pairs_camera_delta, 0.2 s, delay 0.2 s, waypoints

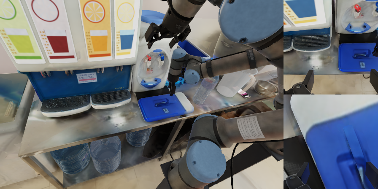R 210 -20 1013, -2 72 69, -4 69 -72, 87. L 69 -184 530, -27 30 92, 94 -13 32, 87. Camera 765, 12 -71 -69

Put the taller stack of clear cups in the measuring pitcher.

R: position x=+93 y=-165 z=+51 rotation rx=-14.7 ry=+26.4 rz=+47.8 grip=-1
